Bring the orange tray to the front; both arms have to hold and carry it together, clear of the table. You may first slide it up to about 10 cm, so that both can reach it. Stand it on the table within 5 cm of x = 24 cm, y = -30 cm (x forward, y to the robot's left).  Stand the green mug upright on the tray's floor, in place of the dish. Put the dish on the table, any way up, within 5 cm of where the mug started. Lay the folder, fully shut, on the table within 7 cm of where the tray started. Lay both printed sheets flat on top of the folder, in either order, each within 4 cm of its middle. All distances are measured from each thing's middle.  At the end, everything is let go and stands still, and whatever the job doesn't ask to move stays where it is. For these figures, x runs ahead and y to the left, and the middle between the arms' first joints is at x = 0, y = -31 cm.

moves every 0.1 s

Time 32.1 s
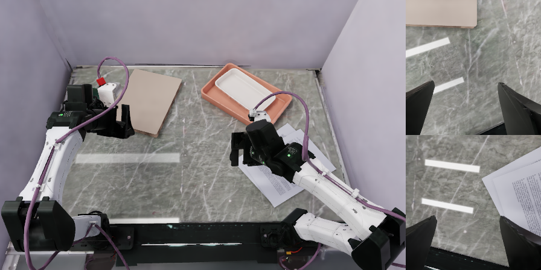C558 R535698352476573564597516518087 L437690371535573558593479470087

R499503512500496497494 L508504512501501499494
R497506524499493493494 L517508524502503498494
R496508536499489490495 L525511535503504497500
R493499531502490494500 L521505532504503497500
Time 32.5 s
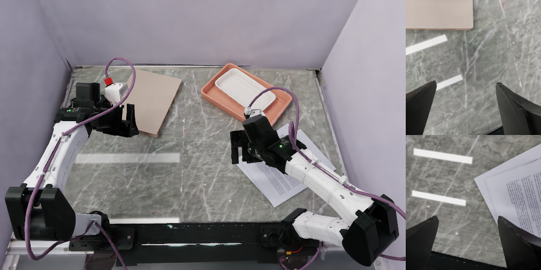C558 R537704356481580557598509520082 L441696375538575554592476468082

R489491535505487495493 L521499536507502497494
R488488537506486495493 L522494541510502496494
R488491545505485493495 L528494548511503495500
R491494536504488495500 L522491542511502496500
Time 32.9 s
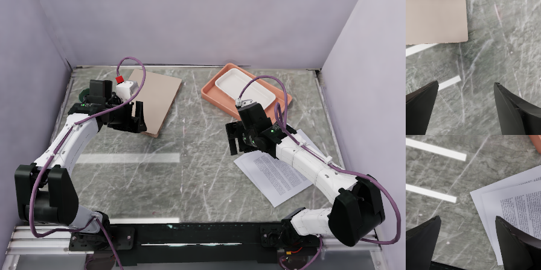C558 R535705366481581555596502530075 L447701382541575552590474465076

R492495535504487494494 L523488543511502495494
R492493536504486494494 L525485545512502495494
R490494544504485492495 L531487552512503494500
R492495535503488494500 L526488542511503495500
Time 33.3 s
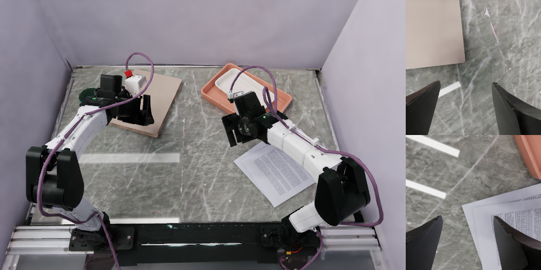C558 R534707375483583552592495539070 L453704392544572553589474463071

R493497534503487493493 L526489541510503495494
R493496535503487493493 L527487542511504494494
R493496543503486491495 L532487550512504493500
R495498532502489493500 L527488540510504494500
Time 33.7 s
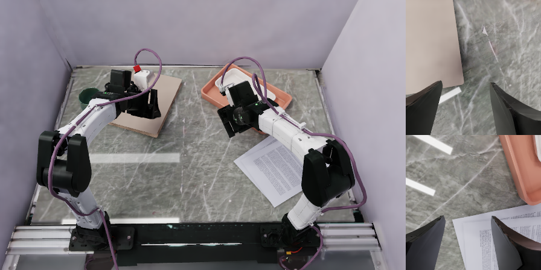C558 R532708386483584551587488548064 L458707401546570555588473460066

R497501529500488492493 L529489539510504493494
R498501529500487491493 L530487540510505493494
R496500538500485490495 L536487548511506492500
R497500530500488492500 L530487539510505493500
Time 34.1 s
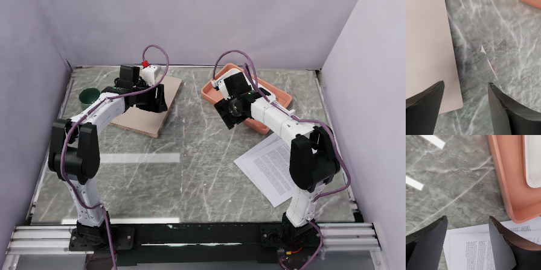C558 R531710395485586549580481557057 L464710411550567555586472456060

R498502528499488491494 L530489537509505493495
R499502528498488491494 L531488537509505493494
R497501536499486489495 L536487546511506492500
R499502527499489491500 L531487537509505493500
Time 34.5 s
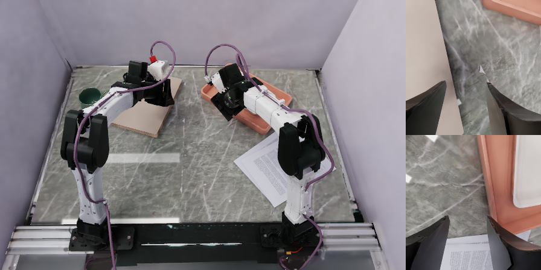C558 R529712405487587547572476565052 L471713421553564556583471453055

R501504525498489490493 L531490534508506493495
R502504526498488490493 L531489536508506493495
R500502534499487489495 L534487542510506492500
R503503527499490490500 L530489533508505493500
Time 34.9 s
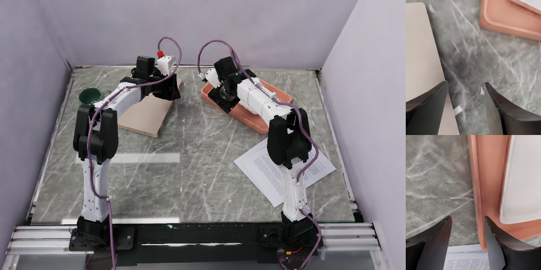C558 R527714414489589545563471572046 L477715430557560556581470449051

R505502513498493492500 L528491526507505494493
R507499502498496494500 L525487523507505494493
R506495500500498496500 L524484525507505494495
R505494502 L523486522506504494500
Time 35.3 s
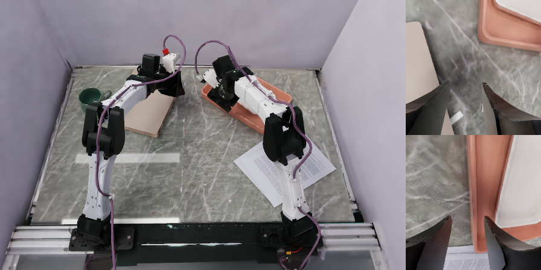C558 R528715415491590542559471575046 L481716437560557556579470447044

R504494503 L521488517505504495500
R504494503 L519490511504504495500
R503494503 L518489509503504495500
R502495503 L517488509503504496500
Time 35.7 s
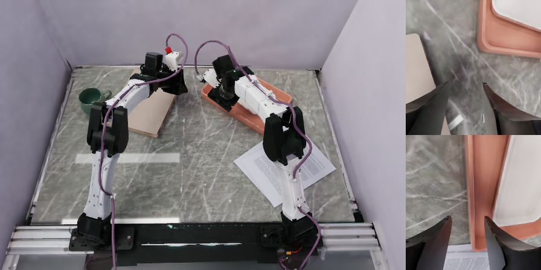C558 R529714416492590543558469576046 L484718440561556556578470445044

R501497502 L516487511504503496500
L516489510503503496500
L515489506503503496500
L513489504502503496500
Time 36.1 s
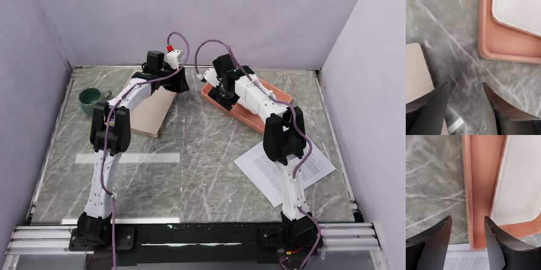C558 R529714416493590543558469575046 L485718442562554557577470444044

L512488501502503497500
L512487502502503497500
L511487502503503497500
L511487502503503497500
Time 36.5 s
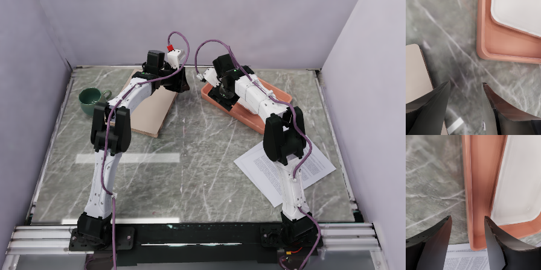C558 R529714416493590543558469575046 L486717443563554556577469444044

L510489501502503497500
L507491501502502498500
L504494502
hold
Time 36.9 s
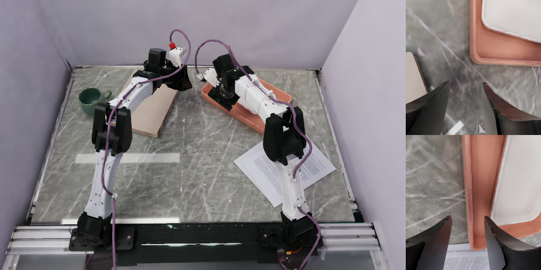C558 R529714416493590543558469575046 L488714443565552555575469441044

hold
L498501501
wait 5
R502514505
R503528509
R504539513
R505548513
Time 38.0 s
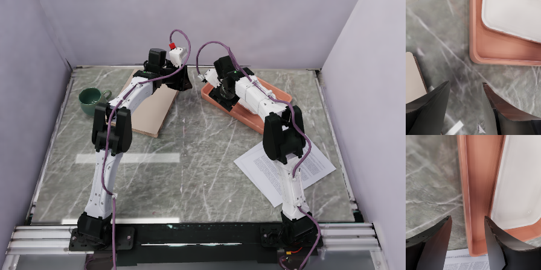C558 R530719418493590544559468574046 L488715443565552555575468441044

R504549512
R502540510
R500531510
R499519507
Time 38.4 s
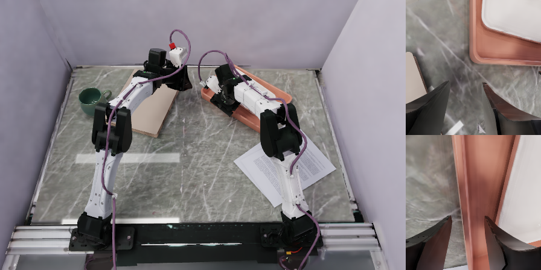C558 R532730421495590543559468574046 L488715443565552555575468441044

R498512504
R498509500
R498509498
R499510497
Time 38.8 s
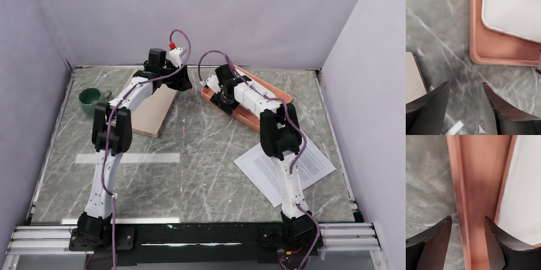C558 R532730423494589544559467574046 L488715443565552555575468441044

R499510497
R499508497498499501460
R498504499499499501460
R498502500499500501467
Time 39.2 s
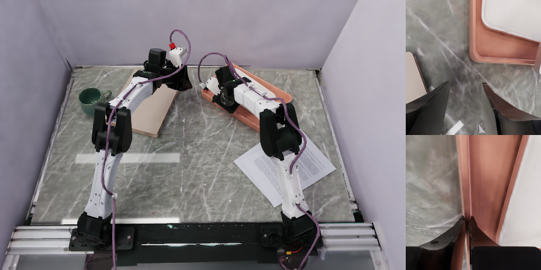C558 R532732422493590543558469575007 L488715443565552555575468441044

R500502500500500500494
R500502501500500500494
R500501501500501500494
R492501490
R484501480
R478501472
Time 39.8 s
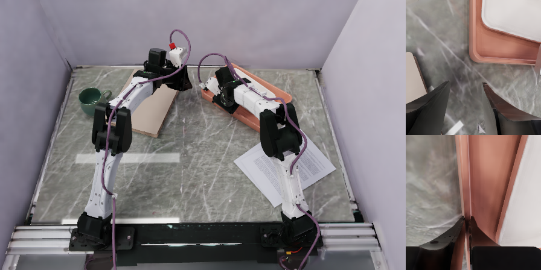C558 R532732422493589544558468575008 L488715443565552555575468441044

R476500467
R474500464497501501494
R478500468495501501494
R480500469495500501494
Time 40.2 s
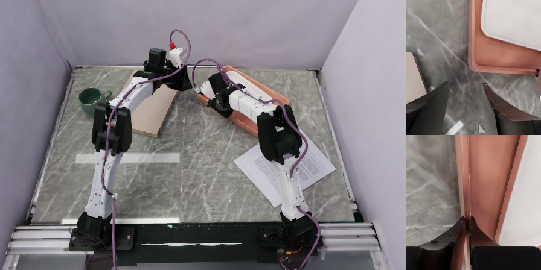C558 R527732417495588548558464573008 L488715443565552555575468441044

R483500471494501502494
R484500470494501502494
R484500470494500502494
R484499469494500501494
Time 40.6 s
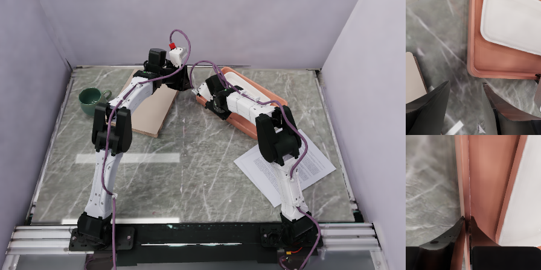C558 R525732415495587548559464572008 L488715443565552555575468441044

R484499470494500501494
R484499470494500501494
R486499471494500501494
R488499473494500501494
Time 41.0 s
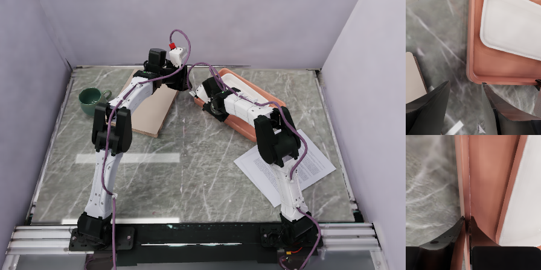C558 R522732413495587548559463572008 L488715443565552555575468441044

R490499475494500501494
R492499477494499502494
R492499478494499502494
R492499478494499501530
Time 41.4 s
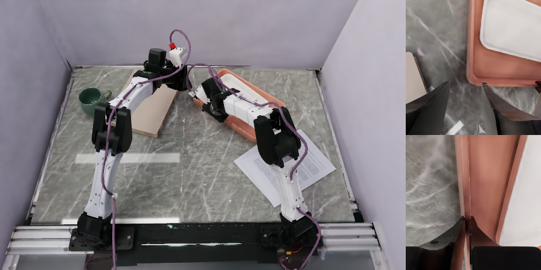C558 R522732412495587548559464572009 L488714443565552555575468441044

R492499478493499501530
R493499480494499501527
R498493491
R501492497
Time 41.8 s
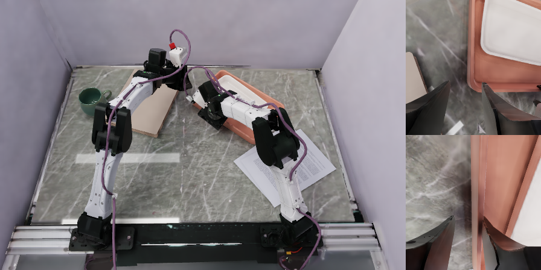C558 R520733407494590543558469575037 L488714443565552556575468441044

R502493500
R501493503
R501494505
R501494506
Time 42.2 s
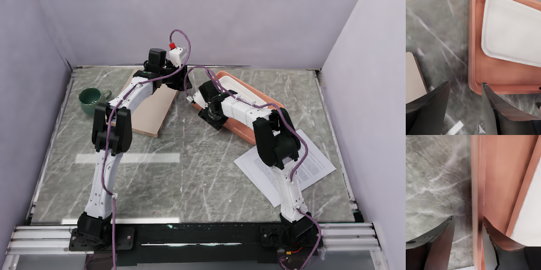C558 R520733405493591541559470575037 L488715443565552556575469442044

R501495506
R501495506
R501496506
R501498506
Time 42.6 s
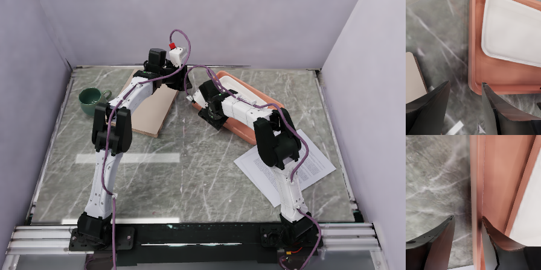C558 R520732405493591542559470575037 L488715443565552556575469442044

R500499505
R500499505
R500499505
R500499504
R500499504
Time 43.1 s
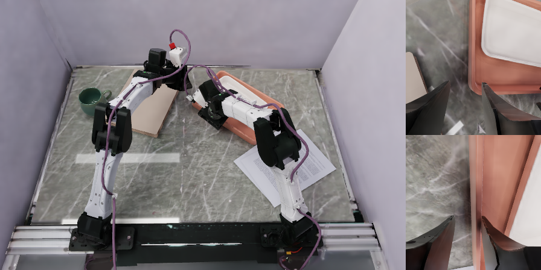C558 R519732406493590542559470575037 L488715443565552556575469442044

R500500503
R500500502
R497477494
R495454486
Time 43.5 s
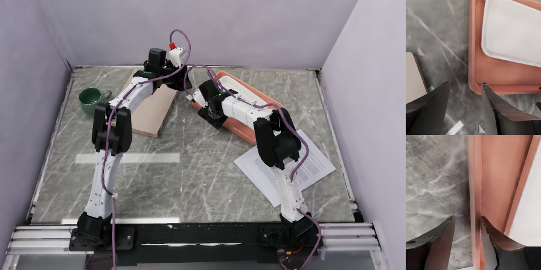C558 R519731406493590543559469575037 L488715443565552556575469442044

R503446484499505501500
R510444484498508503500
R521464486494516506500
R529487487490522507500
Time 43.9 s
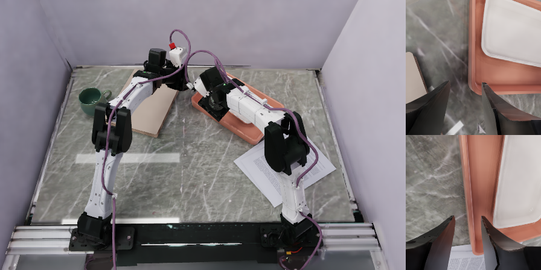C558 R520714404491588546564470570037 L488715443565552556575469442044

R535503489487526509500
R537507490486528510500
R535504490487528512500
R532501489487527513500
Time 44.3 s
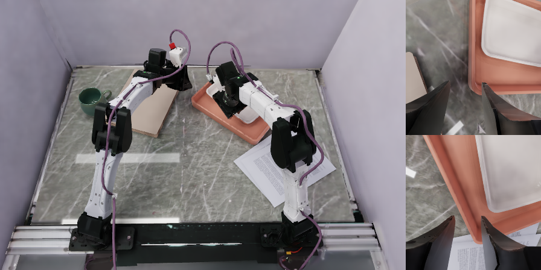C558 R532715405496591541582480553037 L488715443565552556575469442044

R530498489488527514500
R530497489489527515500
R529497489489527515500
R529497489489527515500
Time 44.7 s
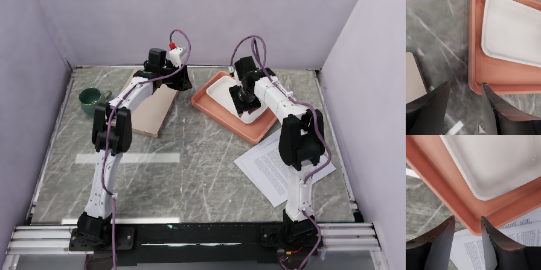C558 R543713405495593536595493531037 L488715443565552556575469442044

R529499488488527515500
R528500488487527515500
R527500488487527515505
R526498489488527515505
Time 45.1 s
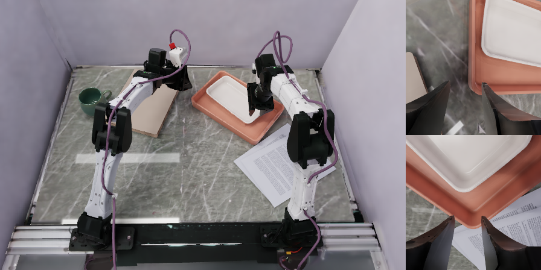C558 R554713405493595531600506505039 L488715443565552556575469442044

R525497491488527515505
R525496492489527515500
R525497492489527516500
R525500492488527516500
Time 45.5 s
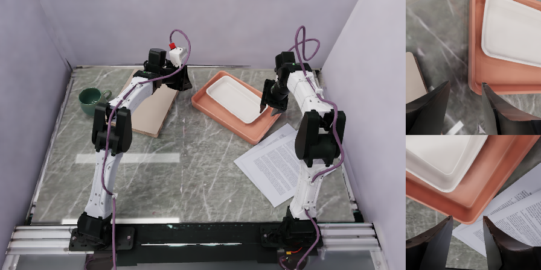C558 R565711405490595529596517479042 L488715443565552556575469442044

R523501491488525516500
R518501493488522514500
R513504493489519513500
R504508492489513511500
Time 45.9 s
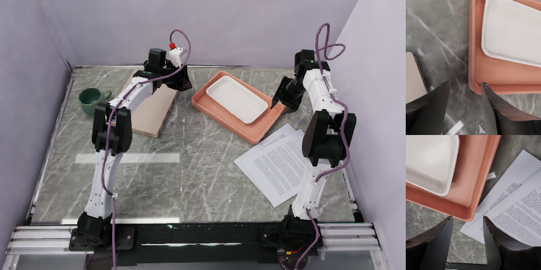C558 R573708405487595529588525459042 L488715443565552556575469442044

R501512491489510510500
R501513492489509509500
R503512493490509509500
R505512494490510509500
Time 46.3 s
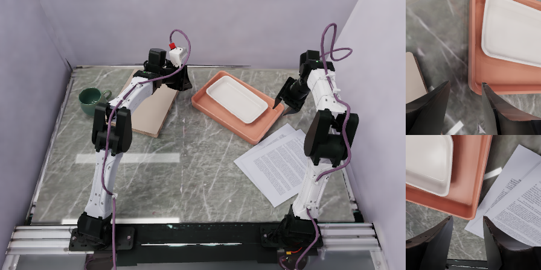C558 R575708405484595527583527451042 L488715443565552556575469442044

R505512494490510509500
R504512494490509509500
R502512494490508508500
R498512493491506507500
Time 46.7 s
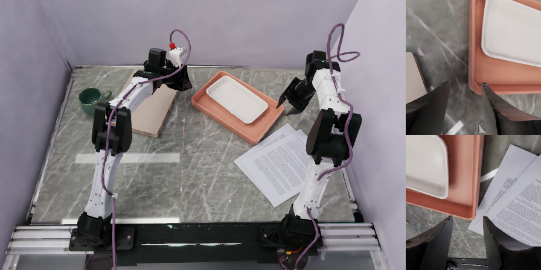C558 R579708405483595526578529445042 L488715443565552556575469442044

R496512493492504506500
R494512493492502506500
R494512493492502506500
R495512493492502505500
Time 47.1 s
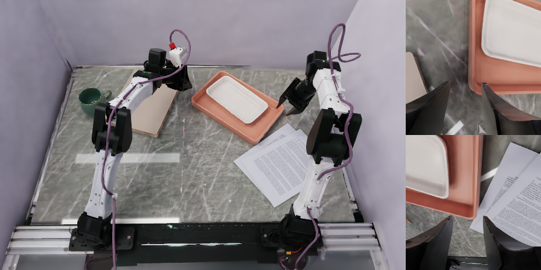C558 R578709405482595525577529443042 L488715443565552556575469442044

R496511494493502505500
R498507496496501503500
R499501498
R500498500
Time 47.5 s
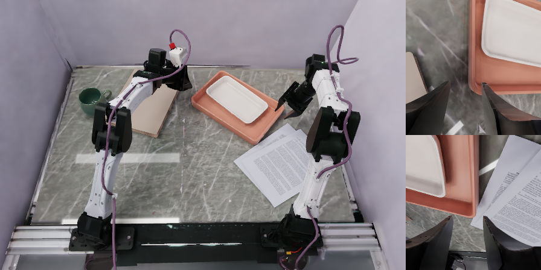C558 R577711403479596520575529440042 L488715443565552556575469442044

R500498500
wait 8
R501510505 L510511502
R502522509 L521522504
R503533513500499500500 L529532506
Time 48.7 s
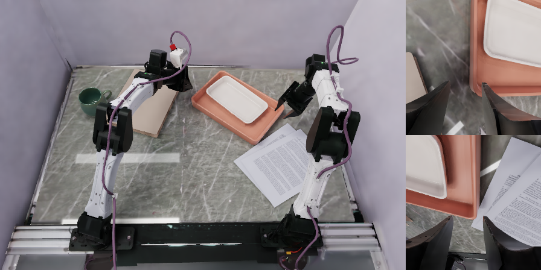C558 R578712404479595521575530441042 L489719443565553555575468442044

R502531510 L527525505
R502538511 L526516505
R501539509 L521502509505500498500
R500539509 L517495513507499497500
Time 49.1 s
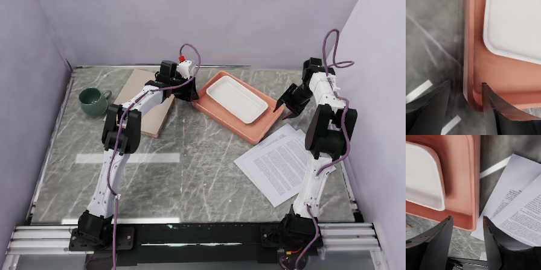C558 R578718407479595522575530441042 L495731441564556552575467443044

R500532506 L514492512507500497500
R498530505 L513495509505500498500
R497526503 L513495507504500498500
R496526503 L512494507504500498500
